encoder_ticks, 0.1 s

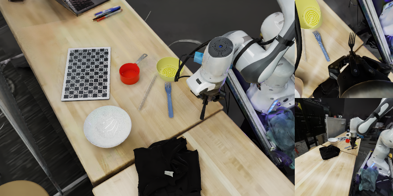R joints 11 -26 -7 -171 -14 140 -42, 284 11 73, -9 -12 -99, -84 54 1, 8. Camera 681 569 1030, -16 -55 -82, -96 28 0
2172,1755,1972,99,1888,3640,1576,8

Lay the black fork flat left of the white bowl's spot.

2279,1745,1997,85,1880,3659,1459,0
